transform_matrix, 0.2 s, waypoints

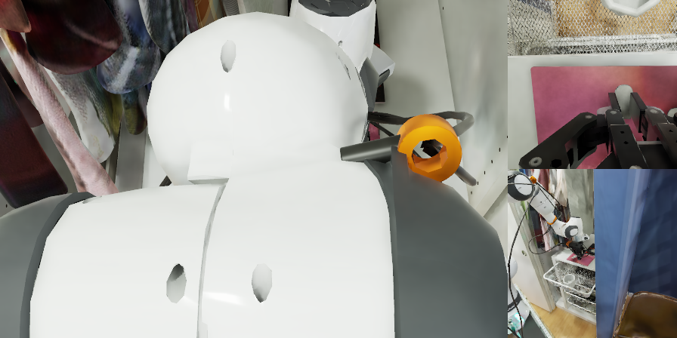R 555 123 36, -3 -2 -100, -27 96 -1, 17. Camera 149 61 869, 41 15 -90, 31 -95 -2
matrix: -0.961 -0.274 -0.033 0.555 -0.273 0.962 -0.016 0.123 0.036 -0.006 -0.999 0.036; gripper: 0.017

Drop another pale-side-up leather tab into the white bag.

matrix: -0.988 -0.136 -0.073 0.453 -0.134 0.990 -0.034 0.111 0.077 -0.024 -0.997 0.046; gripper: 0.000
